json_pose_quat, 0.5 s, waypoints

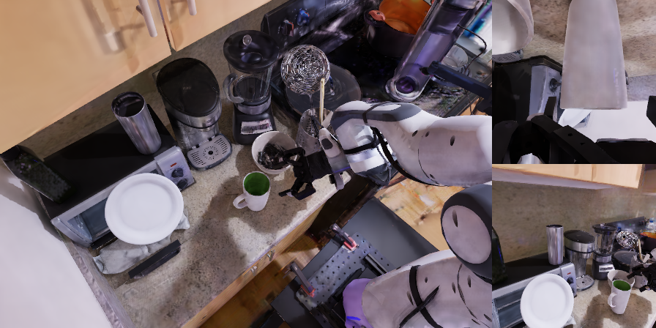R 420 -29 146, 49 71 -50, -82 57 0, 88. Camera 202 303 1006, 33 -32 -89, -70 -72 0
{"arm": {"position": [0.420, -0.029, 0.146], "rotation": [0.443, -0.403, 0.766, 0.232], "gripper": 0.088}}

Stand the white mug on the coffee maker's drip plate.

{"arm": {"position": [0.448, 0.012, 0.116], "rotation": [0.441, -0.403, 0.768, 0.232]}}
